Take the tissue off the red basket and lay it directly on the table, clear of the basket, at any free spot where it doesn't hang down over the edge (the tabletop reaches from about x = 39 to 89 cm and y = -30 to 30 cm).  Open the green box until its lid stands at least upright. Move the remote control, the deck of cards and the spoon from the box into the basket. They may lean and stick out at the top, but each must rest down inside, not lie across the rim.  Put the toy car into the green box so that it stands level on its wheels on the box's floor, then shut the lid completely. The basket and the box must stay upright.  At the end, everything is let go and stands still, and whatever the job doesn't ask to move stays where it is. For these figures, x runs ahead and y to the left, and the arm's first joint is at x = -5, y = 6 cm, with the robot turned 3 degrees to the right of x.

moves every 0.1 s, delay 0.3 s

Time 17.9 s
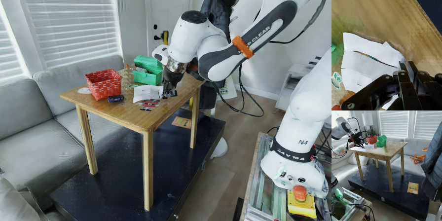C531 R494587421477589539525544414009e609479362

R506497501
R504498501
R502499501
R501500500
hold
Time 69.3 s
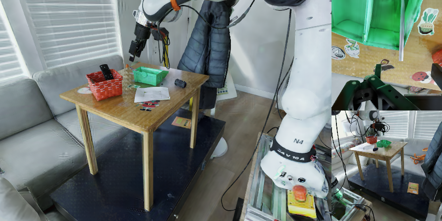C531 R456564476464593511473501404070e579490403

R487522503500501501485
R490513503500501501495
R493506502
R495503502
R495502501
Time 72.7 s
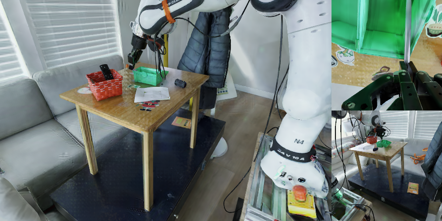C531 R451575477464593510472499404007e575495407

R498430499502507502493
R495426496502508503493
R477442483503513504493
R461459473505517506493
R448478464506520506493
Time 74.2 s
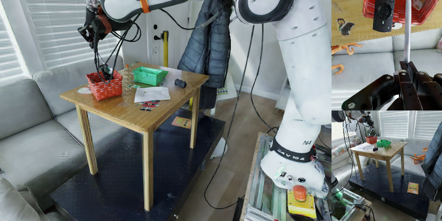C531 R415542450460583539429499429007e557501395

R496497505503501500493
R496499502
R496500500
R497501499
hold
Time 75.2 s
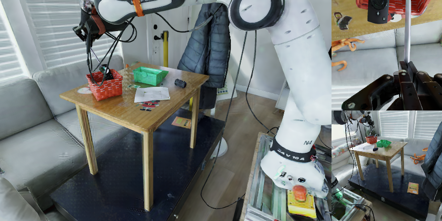C531 R413541453460582542428500431007e554504395

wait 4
R501517499
R502533499
R501548500
R500555500
R501546500
R501535499
R502524498
R502517498
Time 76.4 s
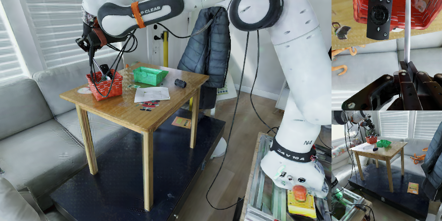C531 R413556453462582542427501431007e553505395

R501510498
R501506499
R501502499
R501501499
R501501498
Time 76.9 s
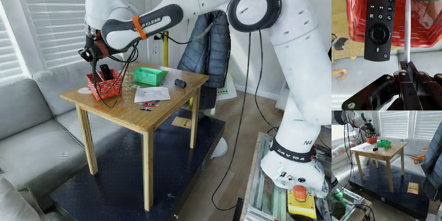C531 R413562453462583542427501431007e553505396

R501501498
R502501499
R503502499
R503501499
R503501499
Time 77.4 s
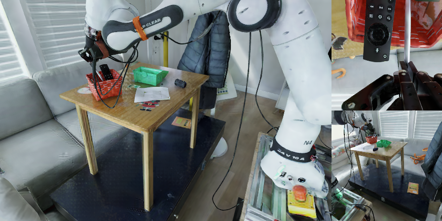C531 R412563453461582542428501431007e553505396

R502500499
hold
hold
R500498501
R499498501
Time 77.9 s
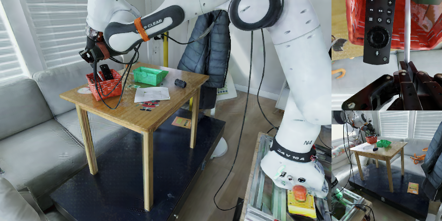C531 R413563452461582542427500431007e554504395

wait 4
R508487494499501501540
R516474488498501501540
R537475496487507505540
R557483504476513508540
R573495516468517510540
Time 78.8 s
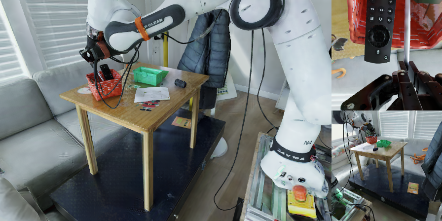C531 R414560452460581542427500431020e557502396

R579502522466519511540
R577506521466518512538
R573507517467517512529
R570506514468517512519
R569504513468517512509
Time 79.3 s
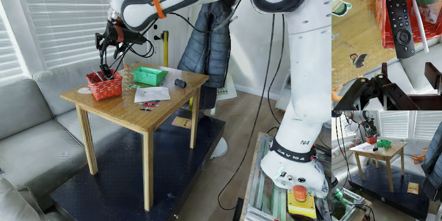C531 R435555459455587520417467455069e572492396

R571502513466517510500
R574501511463517509500
R576498509461517507500
R576496508460517506500
R575495507458516504500
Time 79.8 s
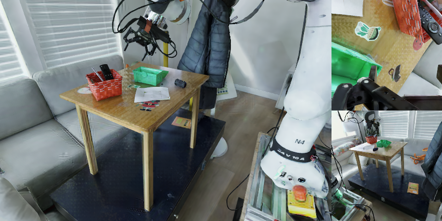C531 R459558467445584497417445491087e585485395

R573493505457516503500
R571494505456516502500
R569494505455517502500
R563506500455517501500
R557518496455516501500
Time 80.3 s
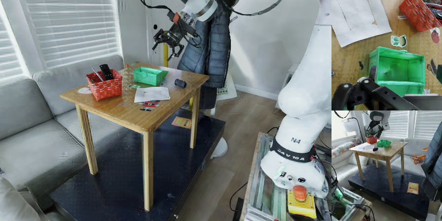C531 R493559472438570466423453543087e595483396

R539538487460513500500
R523553481466510500500
R508561475473507499500
R499564472477506499500
R495542482484504500500
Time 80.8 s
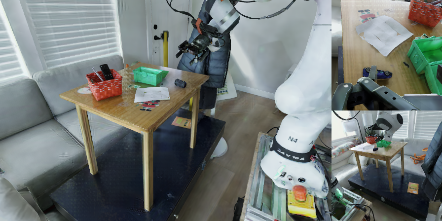C531 R516566469431550448433481572087e600484401

R493521494491503501500
R492504504497503502500
R491495507500502503500
R492493508500502503500
R492493508500502503500
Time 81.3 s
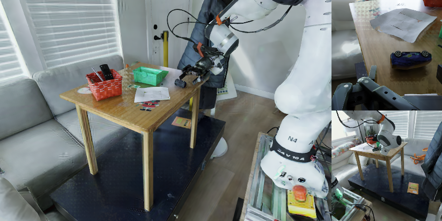C531 R519586460430539441436502577087e598488409

R494494507
R496496505
R498499503
hold
hold
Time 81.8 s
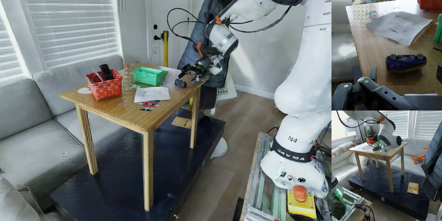C531 R517585461428538442438501578087e598488410

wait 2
R494504495
R488507489
R486508487
R486510487
R489510489
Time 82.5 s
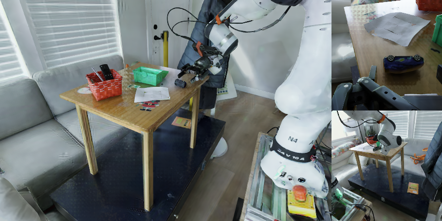C531 R516584461427537442438500578087e597488410

R492509491
R495507493
R497506495
R499505497502502499500
R499505497502502499500
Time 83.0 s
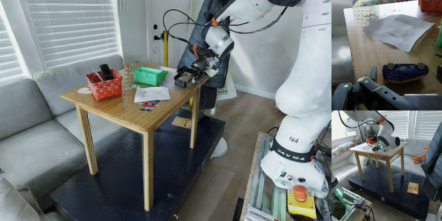C531 R512586458428536441437501577087e596488410

R500504497
R500504496
R500502496
R501500497
R502498498
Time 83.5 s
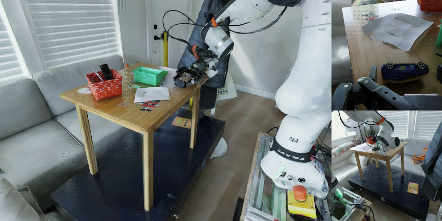C531 R511587458428536441437501578087e595488410

R503497499
R502497500
R501498500
hold
hold
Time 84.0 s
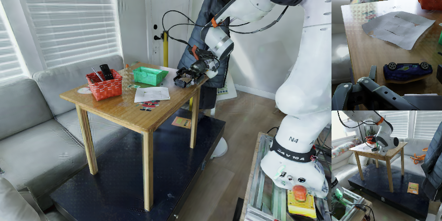C531 R511588457427538443438500578087e596488409

hold
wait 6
R499501501500500500460
R499501501500500500460
R500501501500500500460
R500501501500500500460
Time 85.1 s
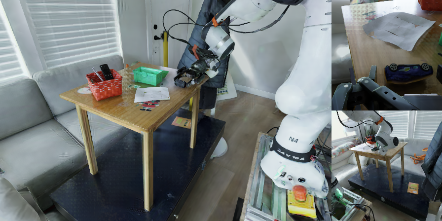C531 R512587457427538443438500579084e596487408

R500501501500500500460
R500501501500500500460
R500501501500500500460
hold
hold
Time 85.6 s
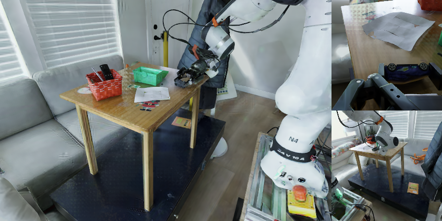C531 R512587457427538443438500579067e596487408

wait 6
R498491501502499498490
R496480502504498496490
R490466505512496489490
R485453505519494483490
R480445505525492478490
R477441504527492476490
R477450505528493475490
R477462508528494475490
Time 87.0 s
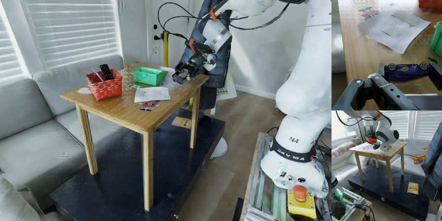C531 R508581460433550445435496576067e596486404

R476477511527494476490
R474486514527494476490
R471495517527494477490
R468500520527494477490
R465504522526494478490
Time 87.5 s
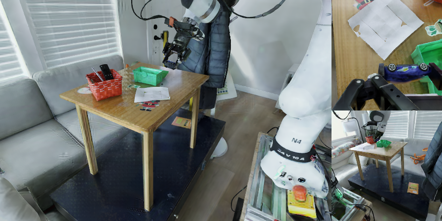C531 R497566463461586466424491564067e594482394

R463505524526495478490
R462505525527495478490
R461505526527495478490
R461504525527495478490
R462502524527495478490
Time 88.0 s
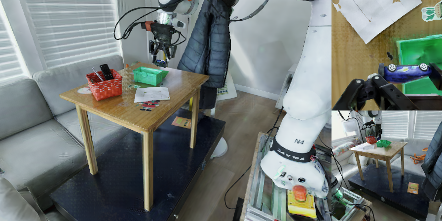C531 R486569469491600497415494553067e584486396

R474498519519498484490
R485495515511501491490
R497491513506502495490
R505488513504503497490
R507487509503503498490
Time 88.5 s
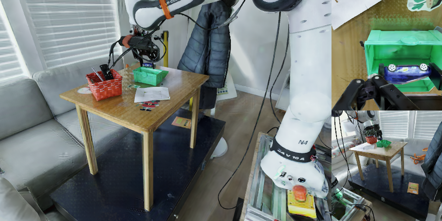C531 R472573474511596525410500544067e571493401

R506488506502502498490
R504491503502502498490
R503495501
hold
hold
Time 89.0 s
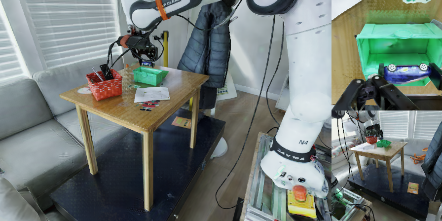C531 R473571477513596526411500545067e569495402

hold
hold
hold
hold
hold
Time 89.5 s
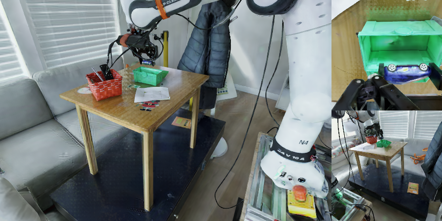C531 R473570477515595527411501546067e568495402

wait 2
R500514499
R500528500
R500539500
R500544501
R500536501
R501527500
R500518500
R500514500
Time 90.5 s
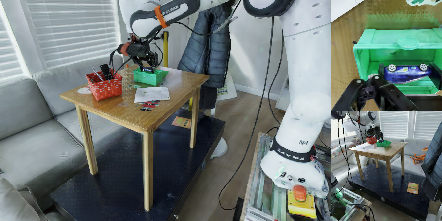C531 R474581477516595526412502547067e567497403

R500508500
R500505500
R500502500
hold
hold
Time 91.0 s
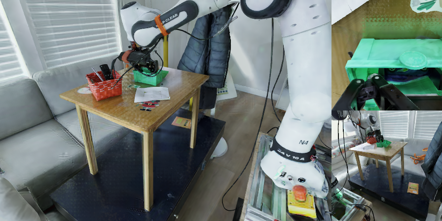C531 R474587477516595526412502547067e566498404

hold
hold
R502499499
R502498499
R502497499
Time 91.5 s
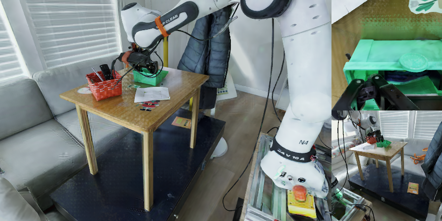C531 R473588477515595527411501546067e566498404

R502498499
hold
hold
hold
hold
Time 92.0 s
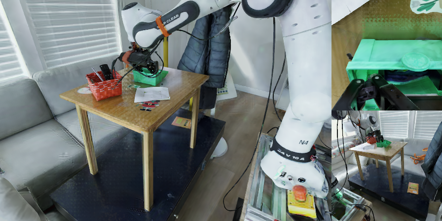C531 R474588477515595527411500546067e567497403

hold
hold
R499500501500499500514
R499500501500499500508
R499500501500500500508
hold
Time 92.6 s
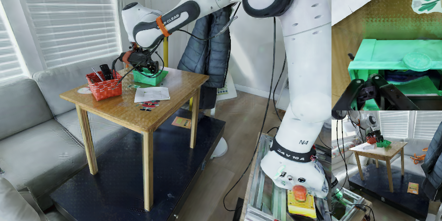C531 R474588477515595527411501546067e567497403

hold
hold
hold
hold
hold
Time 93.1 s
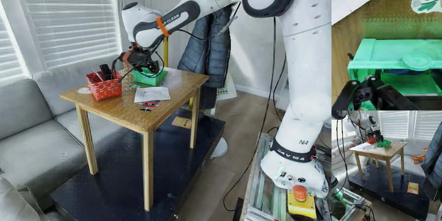C531 R474588477515595528411500546074e567497403

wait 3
R498490497
R496480494
R496465490498500501500
R496453485495499501500
R503456487484499507500
R510465491474498512500
R518475499467498516500
R521482505464498518500
R520485505463497519500
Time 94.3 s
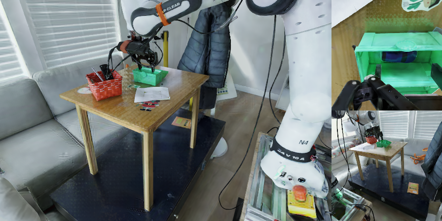C531 R472575474509598519412499547074e570495403

R516486502463496519500
R511488500463496520500
R507491501463496521500
R506495503463496522500
R506497506463497522500
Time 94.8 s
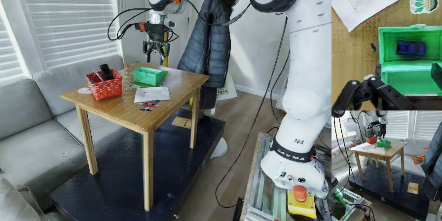C531 R484569478486596475412500548074e578496412

R507500508463497522500
R507501509463497523500
R508502510463497523500
R508502511463498524500
R509501512463498524500
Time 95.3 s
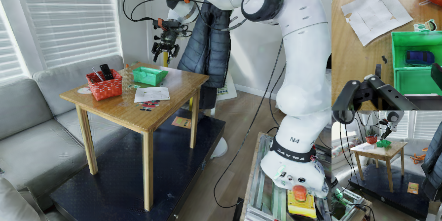C531 R490569479466569436412500548074e583507428

R510501513464498524500
R505498511475498518500
R501496509485499512500
R496492505494499507500
R494487501498499504500
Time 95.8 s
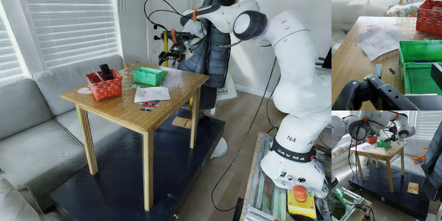C531 R496573482454525415412500548074e587525443

R495485500499499503500
R496488500
R498493500
R499498500
hold
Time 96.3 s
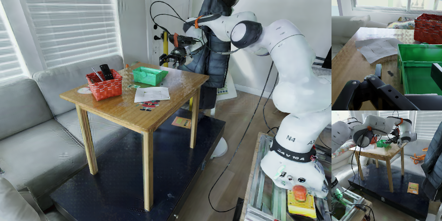C531 R496572483453519414412496547074e588533446

R500502501
R500502501
hold
hold
hold
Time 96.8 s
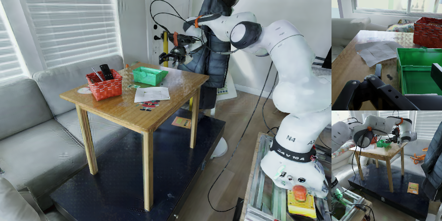C531 R496571484453517413412496547074e587534447

hold
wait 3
R500506499500500499460
R500512499500500499460
R499517499500500500460
R499521499501500500464
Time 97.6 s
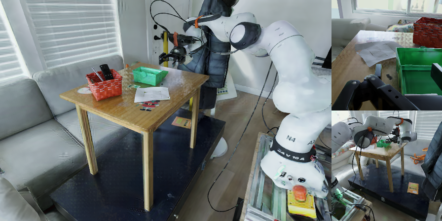C531 R495571484453517413412496547071e587534447

R499521500501500500474
R500519500502500500485
R500518501503501501495
R500517502503501501500
R500515501504501501500
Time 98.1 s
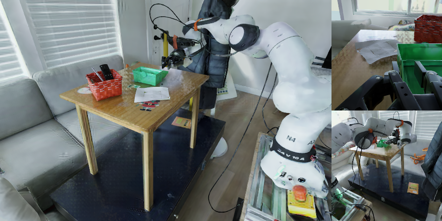C531 R495575483454515413412499547024e587536447

R500512501504500501500
R500510500504500501500
R500510500504500501500
R500509500504500501500
R500509501504500501500
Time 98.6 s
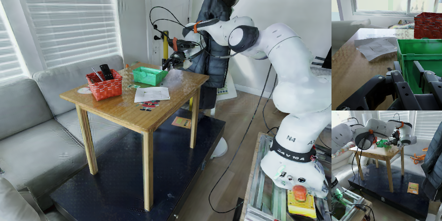C531 R495577483453515413412499547024e587537448

R500508500503500501500
R500506499
R501504499
R501501499
hold
hold
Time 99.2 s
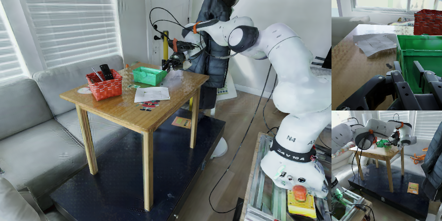C531 R495579484453517413412496547024e586537448

R501498499
hold
hold
hold
hold
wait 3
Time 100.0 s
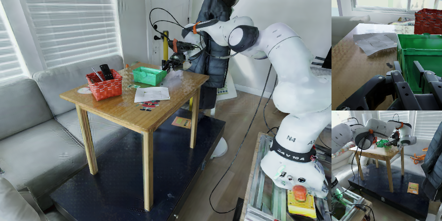C531 R495580483453517413412496547024e586537447

hold
hold
hold
hold
hold
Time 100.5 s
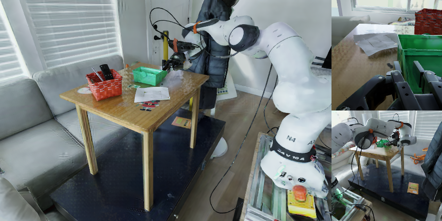C531 R495579483453517413412497547024e587536447

R499500501500500500476
R499500501500500500476
R499500501500500500480
R499500501500500500490
hold
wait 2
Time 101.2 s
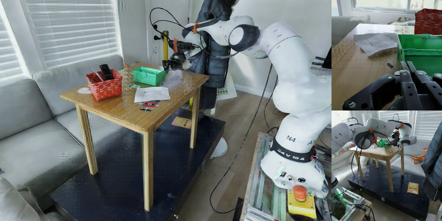C531 R495579483453517414412496547005e587536447

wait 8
R500498500507500496496
R500496501514500492496
R500494501521500489496
R501492500525500486496
R503491497526500486496
R506491495526500486496
R508492493525500486496
R510493492525500487496
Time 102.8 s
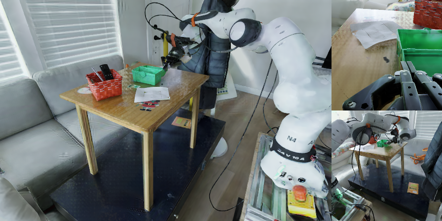C531 R494578485455537419412496547004e585529444

R511494490525500487496
R511495489525500487496
R512495488524500487496
R512495488524500487496
R512496487524501486496
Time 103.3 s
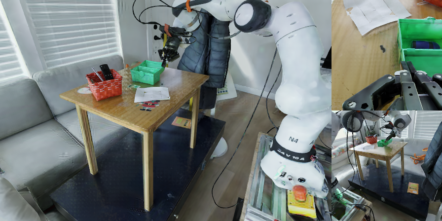C531 R492574486465571438411496545004e582510431

R512496487524501486496
R511496486524501486496
R511497485523501487496
R511498485523502487496
R512499486523502487496
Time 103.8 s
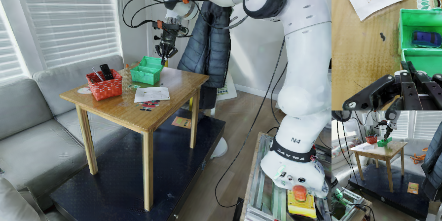C531 R492571485479591464410496543004e581498418

R512499486524501487496
R511499486524501487496
R511500486524501487496
R511500486524501487496
R511501486524501487496
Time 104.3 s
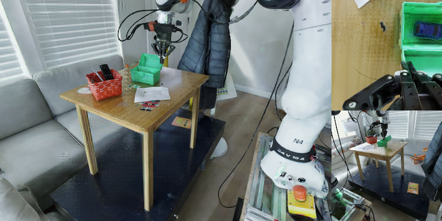C531 R491569483495600494409497542004e581490405

R511502486523501488496
R510502487523501488496
R510502488523500488496
R509503488524500488496
R508503488524500488496
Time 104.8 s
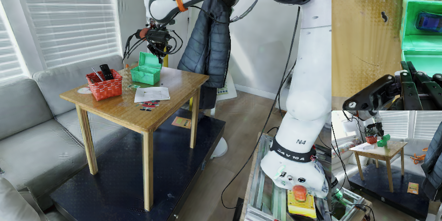C531 R490568480511596525410499543004e581487397

R508503488524500487496
R509503488523500487496
R509504488523501487496
R507505489523501487496
R506507491524501486496
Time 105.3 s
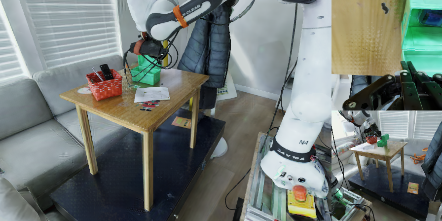C531 R489567477525580554409500542004e578487392

R504508491524501486496
R505508493516501490496
R505507496509500493496
R506504499504500496496
R507502500
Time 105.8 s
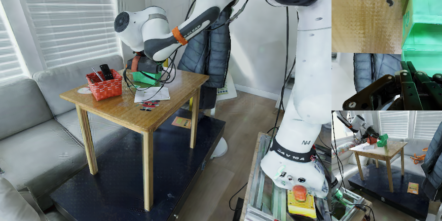C531 R489568475535559573410500543004e573488390

R508502499
R508502499
R507503499
R505503499
R503502498
